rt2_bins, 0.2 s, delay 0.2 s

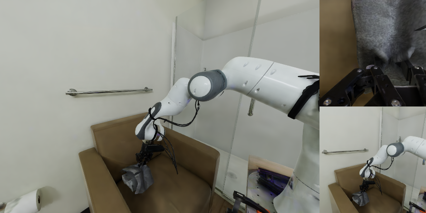R 676 88 -182, 4 34 -94, 17 92 34, 35. Camera 194 451 386, 64 -73 -23, -75 -66 1

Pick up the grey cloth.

0 128 133 114 128 128 128 254
